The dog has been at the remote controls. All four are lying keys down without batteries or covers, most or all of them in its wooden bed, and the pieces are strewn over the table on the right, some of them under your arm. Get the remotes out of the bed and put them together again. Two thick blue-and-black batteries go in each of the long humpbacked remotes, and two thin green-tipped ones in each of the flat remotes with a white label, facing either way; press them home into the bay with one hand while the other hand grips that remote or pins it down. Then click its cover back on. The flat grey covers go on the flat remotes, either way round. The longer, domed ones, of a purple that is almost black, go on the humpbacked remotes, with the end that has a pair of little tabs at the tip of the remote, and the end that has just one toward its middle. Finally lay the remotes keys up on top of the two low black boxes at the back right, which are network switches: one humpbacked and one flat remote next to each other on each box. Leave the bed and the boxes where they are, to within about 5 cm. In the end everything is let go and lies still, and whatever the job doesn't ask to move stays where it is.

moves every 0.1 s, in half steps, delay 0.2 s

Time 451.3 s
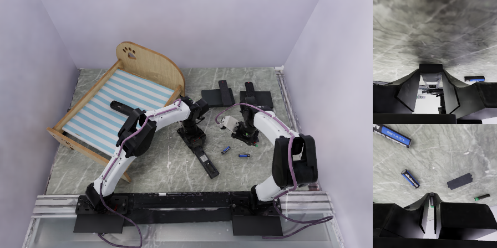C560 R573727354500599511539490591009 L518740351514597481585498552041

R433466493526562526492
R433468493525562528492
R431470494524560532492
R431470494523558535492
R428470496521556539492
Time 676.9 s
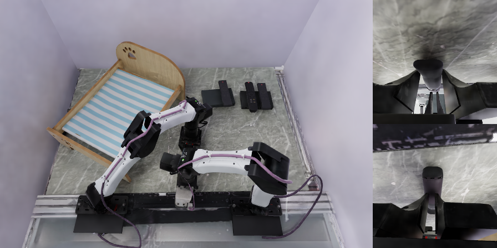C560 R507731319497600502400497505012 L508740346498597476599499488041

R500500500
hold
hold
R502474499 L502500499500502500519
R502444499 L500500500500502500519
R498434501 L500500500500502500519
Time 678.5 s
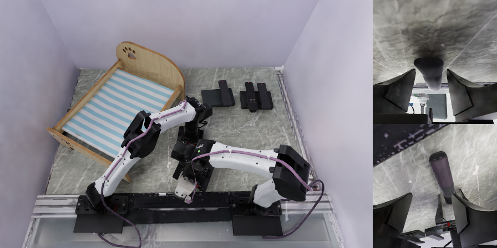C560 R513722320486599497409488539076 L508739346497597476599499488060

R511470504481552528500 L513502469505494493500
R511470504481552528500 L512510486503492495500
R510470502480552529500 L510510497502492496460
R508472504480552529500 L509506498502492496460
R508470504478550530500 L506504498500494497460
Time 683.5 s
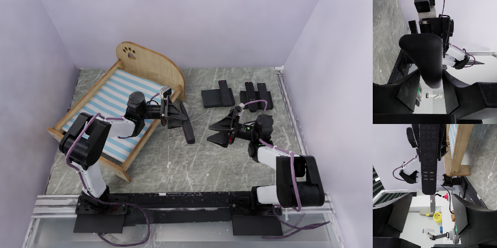C560 R527689348403503525502600494076 L507688359600498498498400500041

R489486499514506502500
R489484499516506500500
R489484496516506500500
R493482501516506500500
R497482505514506502500
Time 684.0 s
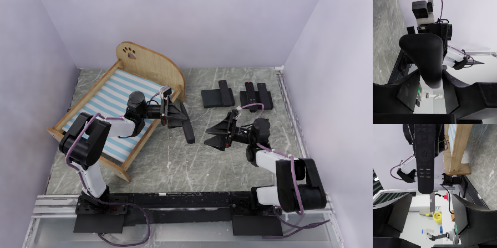C560 R524690345403504525502600494076 L507687359600498498498400500041

R499482508514506502500
R500482510513506500500
R500482510513504500500
R500482510513504500500
R499484508511504501500
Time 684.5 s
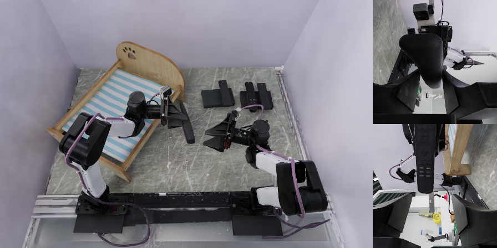C560 R523690344404503527502600495076 L507688359600498498498400501041

R499486508510502500500
R498486507508502501500
R499488506508500501500
R499490506506500501500
R499492506
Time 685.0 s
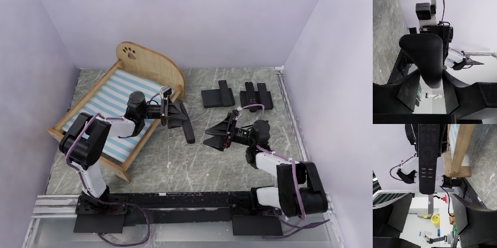C560 R523689344404502528502600498076 L507688359600498498498400501041

R500494503
hold
hold
hold
R474492513494498499500
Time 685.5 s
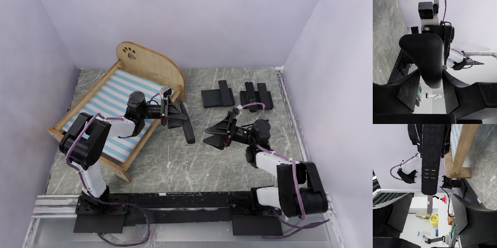C560 R523687345404501528502600500076 L507688359600498498498400501041

R449484526489498499500
R441484532485500497500
R439502533482504497500
R442520534481508495500
R450526530482508497500
R459524528485508497500
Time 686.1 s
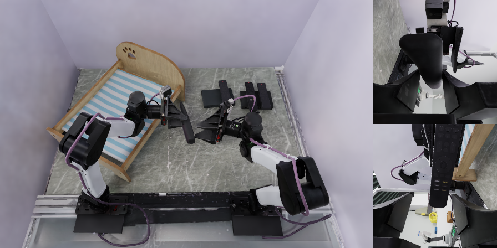C560 R514682348403501525501600502076 L507688359600498498498400501041

R479516522489508499500
R491510518492506499500
R498506510492504499500
R499506508493504501500
R499508506492502499460
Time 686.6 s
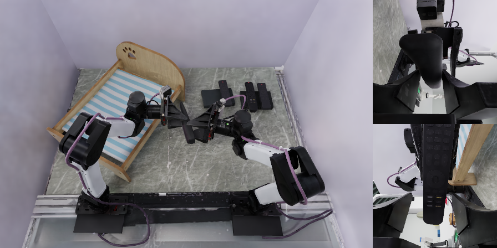C560 R507685351404503526503600498076 L507688359600498498498400501041

R500508503492502499460
R500508503492500499460
R500500500497500500461 L499504498
R500500500497500500462 L499504498
R500500500497500500462 L499504498
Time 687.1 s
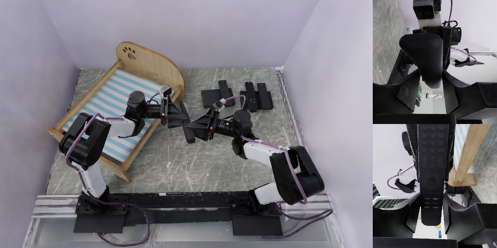C560 R507685351404505527504600496039 L507687359600498498498400500041

L499504498498500501530
L499504498498500501530
L499504498498500501529
L500504497
R500494500 L500504497
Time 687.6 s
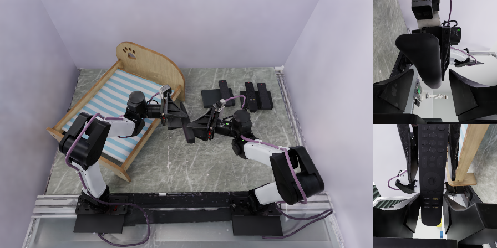C560 R507686352404506528504600493039 L507687359600498498498400500069

R500494500 L499504498
R500494500
R500494500 L469504499
R500494500 L440504499
R500496500 L413502501
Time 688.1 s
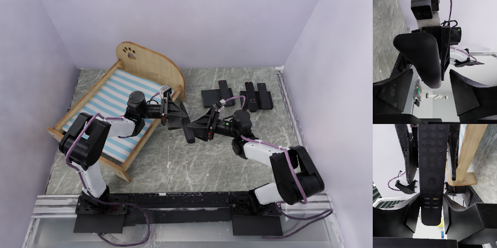C560 R507686352404506528504600492039 L507687359600498498498400500070

R529494492 L403500498
R557494482 L408498491503506500500
R565494479 L431500484503510500500
R548504502505510491490 L459502481502512499500
R518520526504516479490 L481506479500512500500
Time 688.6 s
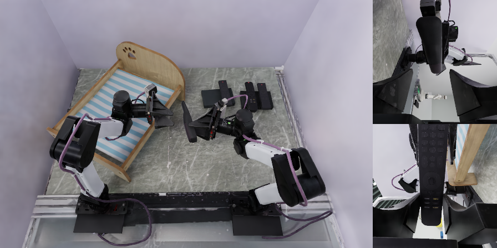C560 R511683352404504529503600495039 L492687362600498504498400501070

R504538553501524466490 L492508481497510500500
R506534577506532459490 L494508487497506500500
R511536586511532453490 L494508489
R515548586507532448490 L495506491
R518562583503528443490 L495504494
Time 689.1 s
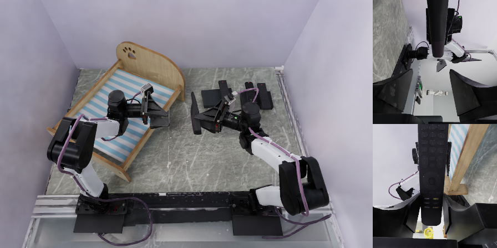C560 R515682359409510540512599501039 L489687361600498501498400500070

R521570581501526440490 L496502498
R527574576500520439490 L497504500
R530570573498518437490 L498504501
R534568568498514437490 L500504503
R534566565498510437490 L500504503
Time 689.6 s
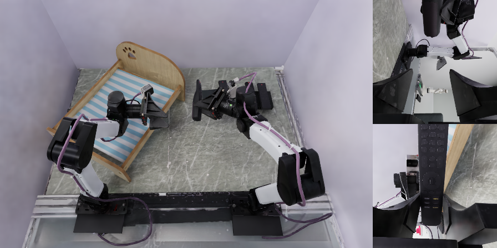C560 R517686378425533558543590504039 L488687359600498499498400499070

R538566560497506436490 L500504503
R540566560496502434490 L500504503
R542566556493500434490 L500504503
R545566553491498435490 L501504502
R549566548490494436490 L501504502
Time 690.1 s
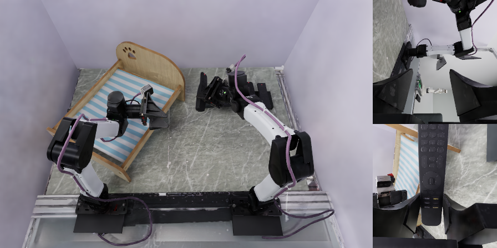C560 R522692393445555563572570502039 L488687359600498499498400500070

R551566544489492435490 L500504503
R552566543486490434490
R554566541484488436490
R556566537483486437490
R558568533480484437490
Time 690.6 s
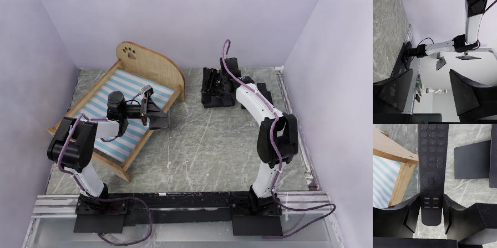C560 R529699407466571561591540503039 L488687359600498499498400501070

R558570525480484439490
R556566519479486445490
R552562507480486452490
R542558495482490465490
R530552486484494477490
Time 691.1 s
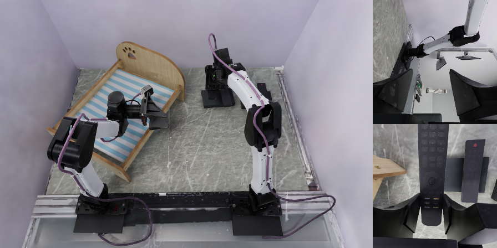C560 R534707418485581556599513508039 L488687360600498499498400501070

R523548481487496484490
R517546483490498490490
R515548483491500492490
R513550482489500493490
R513552484489500493490
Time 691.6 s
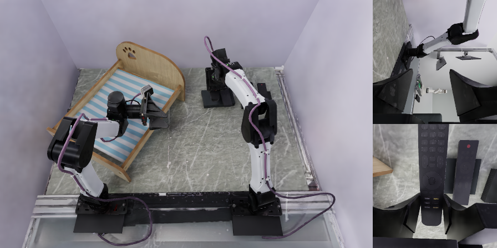C560 R538712419492585553599501512039 L488687360600498499498400501070

R512548486492500493490
R512552486492500493490
R513550484491500495490
R512542486491500495490
R511534488493500495490
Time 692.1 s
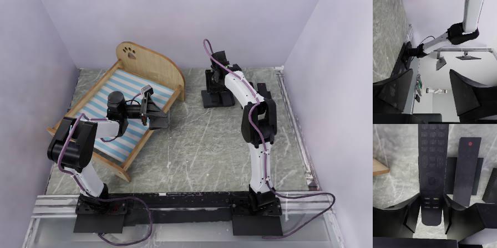C560 R538715419493585552599501512039 L488687360600498499498400501070

R510534487493500495490
R510536487492500496490
R512536486491500495490
R512530486491500495490
R510522490493500495490
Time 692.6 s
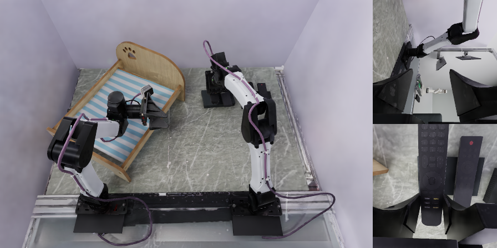C560 R538717419493585552599501512039 L488687360600498499498400501070

R508514491
R505508493
R503502497
hold
hold
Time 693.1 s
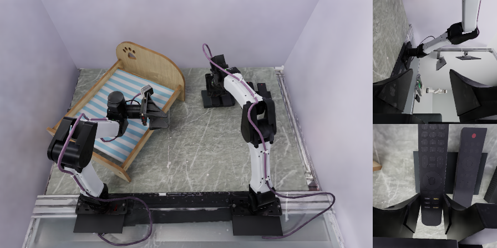C560 R539720417495587549599499513039 L488687360600498499498400501070

R504512492
R504522486498502501490
R504530486
R500518497
R496500514511502504490
R492492519512502506490
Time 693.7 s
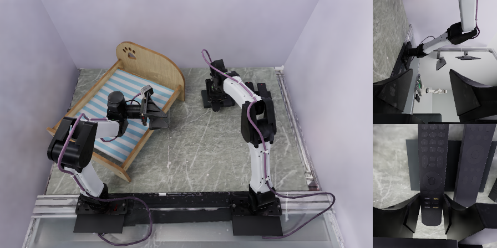C560 R540727413496590544599498513039 L488687360600498499498400501070

R492490519511502504490
R494492512508502504490
R496492508505502503490
R498492507505502503490
R497492505
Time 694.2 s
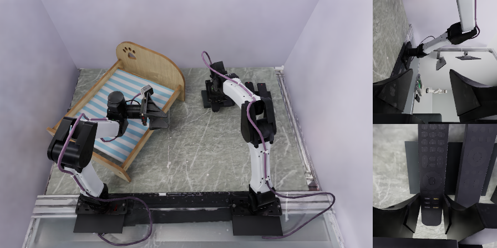C560 R540728414496588547599498513039 L488687360600498499498400501070

R497492505
R495492504504502502517
R497492503503502503517
R498492501503502503516
R500492500
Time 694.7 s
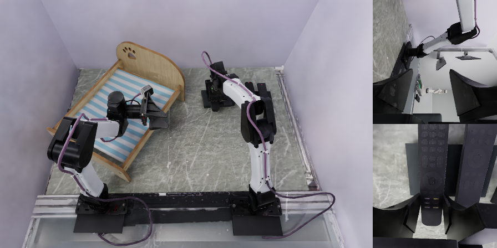C560 R540729415496588548599498513046 L488687360600498499498400501070

R499492498
R497490500
R497490500
R498472501
R498452501
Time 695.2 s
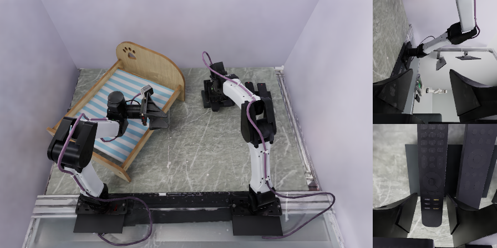C560 R540729415496588548599499512055 L488687360600498499498400501070

R500418500
R498384501
R498394504
R499424498
R503464487
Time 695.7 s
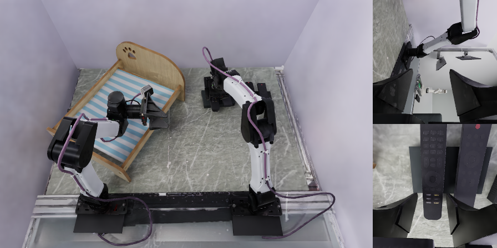C560 R540724416496588548599499511055 L488687360600498499498400501070

R502490486493498498500
R501492492
R499490496
R500490500
R498496501
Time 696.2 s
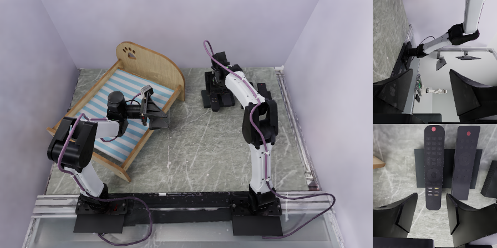C560 R540715415495587549599499511055 L488687360600498499498400501070

hold
hold
R498504501
R500504503
R500506503
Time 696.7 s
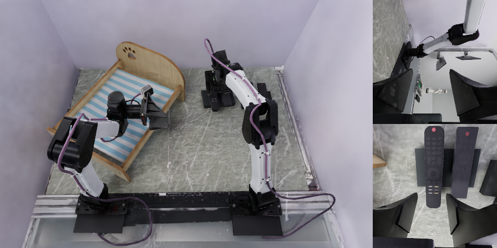C560 R540714415495587549599499511055 L488687360600498499498400501070

R500506503
R500506503
R501506502
R501506502
R500506500
R498506501
R498506501
R501504502
R501504502
R500504500
R498504501
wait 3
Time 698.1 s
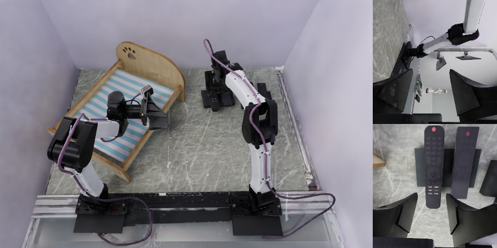C560 R540714415495587548599499512055 L488687360600498499498400501070

done
